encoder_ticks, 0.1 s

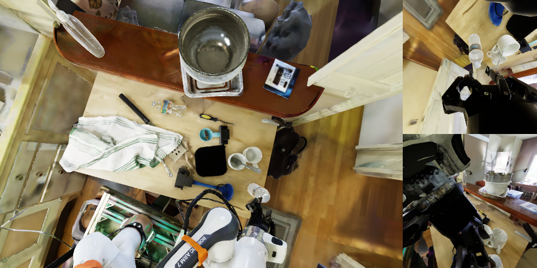R joints -20 -7 -28 -138 29 163 -45, 410 -442 249, 51 -27 -82, 49 87 2, 56. Camera 486 -137 989, 10 5 -99, 42 -91 0
1823,1964,1733,478,2380,3904,1540,56

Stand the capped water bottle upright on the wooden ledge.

1855,2049,1718,518,2511,3926,1441,56
